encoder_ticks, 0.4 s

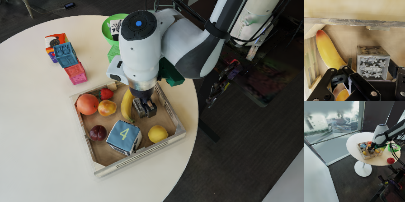R joints 2 25 -2 -123 2 148 13, 574 -8 38, 1 -1 -100, 25 97 -1, 73. Camera 747 234 648, -30 -34 -89, -75 66 0
2072,2330,2020,645,2074,3734,2202,73

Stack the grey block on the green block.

2068,2329,2023,643,2082,3736,2192,73
